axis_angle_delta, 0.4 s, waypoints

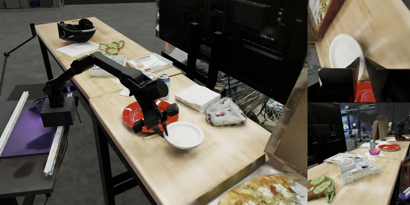R 471 -395 72, 44 -32 -84, -87 8 -48, 11. Camera 312 -1167 718, 13 83 -54, 99 -15 0

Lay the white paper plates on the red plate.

position: -7.3 13.4 -0.2; rotation: 0.04 -0.01 1.00 26.6; gripper: 0.0
